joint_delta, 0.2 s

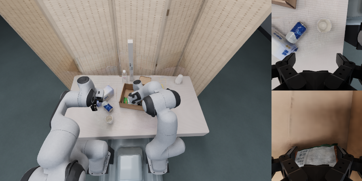R joints 10 26 6 -127 -11 143 76, 489 -114 21, -13 -11 -98, -99 10 12, 79. L joints 0 -41 0 -153 1 112 44, 330 251 310, 0 2 -100, -100 -1 0, 85. Camera -103 -47 1197, 54 -2 -84, -1 -100 1

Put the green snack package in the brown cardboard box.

R504503497501488503512499
